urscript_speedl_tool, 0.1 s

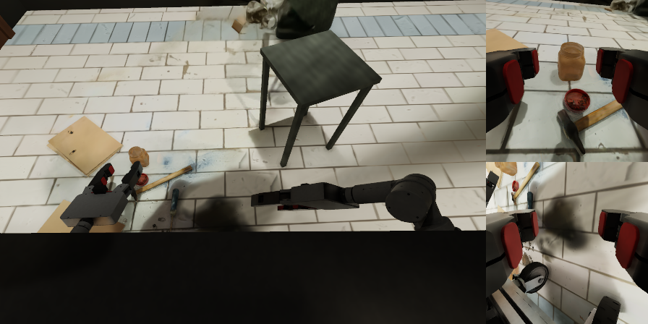R 91 791 291, -61 76 21, 79 61 8, 106. L -508 860 477, 1 38 92, 100 -4 0, 106. Base. Camera 981, 0 86 51, 100 0 0

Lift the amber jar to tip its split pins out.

speedl(in_tool([0.000, 0.000, 0.000, 0.00, 0.00, 0.00]), a=5) # right
rq_move(0) # right
speedl(in_tool([0.021, 0.017, 0.025, 0.01, 0.09, 0.16]), a=5) # left
rq_move(0) # left
set_base([0.000, 0.000, 0.00])
